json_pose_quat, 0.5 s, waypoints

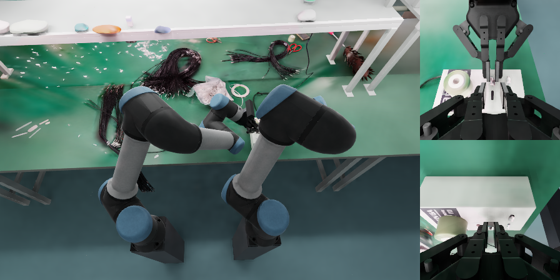R 467 -332 91, 3 71 -70, -100 4 0, 9. L 468 -279 118, -2 -70 -71, -100 3 0, 21. Camera -182 -23 1049, 53 -1 -85, -4 -100 -1
{"right": {"position": [0.467, -0.332, 0.091], "rotation": [0.278, -0.641, 0.664, 0.267], "gripper": 0.009}, "left": {"position": [0.468, -0.279, 0.118], "rotation": [0.271, 0.645, -0.663, 0.266], "gripper": 0.021}}

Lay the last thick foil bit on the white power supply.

{"right": {"rotation": [0.277, -0.642, 0.663, 0.268], "gripper": 0.022}, "left": {"position": [0.468, -0.278, 0.119], "rotation": [0.273, 0.645, -0.663, 0.266]}}
